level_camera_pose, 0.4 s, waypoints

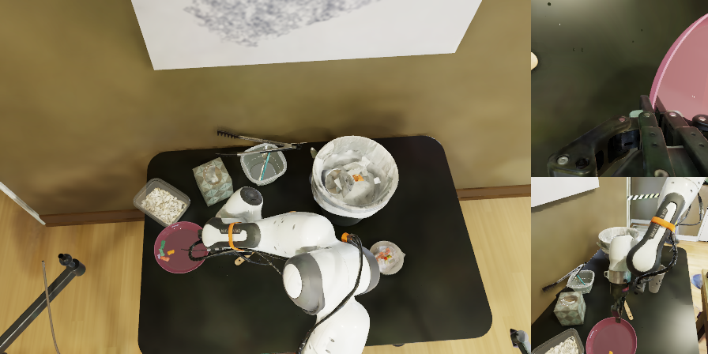R -199 1476 507, -45 89 -12, -88 -46 -10, 5. Camera 1602, 0 89 46, 100 0 0
R450869377455589488412454490005

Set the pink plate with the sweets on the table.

R446878363454588489413453483000
